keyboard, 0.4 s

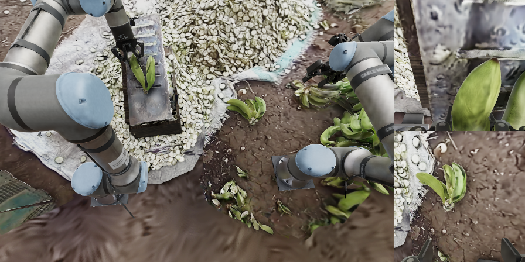R 462 695 508, -37 93 -3, 93 36 -5, 80. L -274 693 609, 14 92 -36, 98 -7 19, 37. Camera 1032, -1 92 39, 100 1 0

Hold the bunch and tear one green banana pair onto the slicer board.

R> d40 r68 w11 i2 q5 l4 z7 L> x37
